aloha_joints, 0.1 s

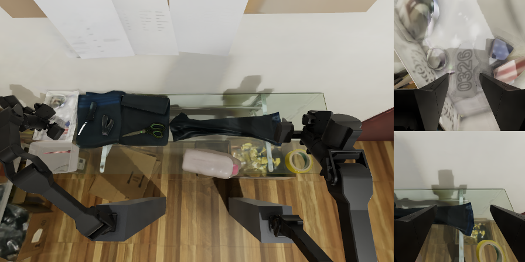R joints 0 69 74 -44 0 0, 349 -349 285, 77 1 -64, 0 -100 -1, 85. L joints 38 141 123 -57 2 70, 428 677 28, 23 13 -96, -50 -83 -23, 47. Camera 135 -37 861, 30 2 -95, 0 -100 -2
[0.666, 2.453, 2.139, -0.987, 0.039, 1.216, 0.55, 0.001, 1.207, 1.292, -0.776, -0.004, 0.005, 0.99]

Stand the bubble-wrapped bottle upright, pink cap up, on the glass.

[0.663, 2.429, 2.140, -1.002, 0.024, 1.216, 0.57, 0.001, 1.207, 1.292, -0.776, -0.004, 0.005, 0.99]
